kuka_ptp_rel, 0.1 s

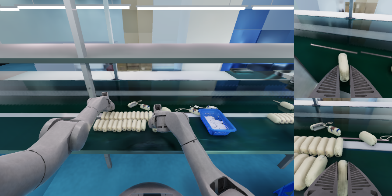R joints -55 3 -22 -101 33 -64 -42, 511 -25 37, 73 6 -68, 7 -100 -1, 27. L joints 23 9 7 -39 -21 31 15, 705 344 32, 77 20 -61, 25 -97 1, 29. Base. Camera -120 25 603, 86 0 -50, 0 -100 0

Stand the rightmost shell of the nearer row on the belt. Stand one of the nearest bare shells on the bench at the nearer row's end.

R: PTP_REL {A1 -0.01, A2 0.09, A3 0.15, A4 0.14, A5 0.13, A6 -0.03, A7 0.06}
R: GRIP(43.6)
L: PTP_REL {A1 -0.09, A2 -0.15, A3 0.01, A4 0.28, A5 0.01, A6 -0.52, A7 0.02}
L: GRIP(43.6)
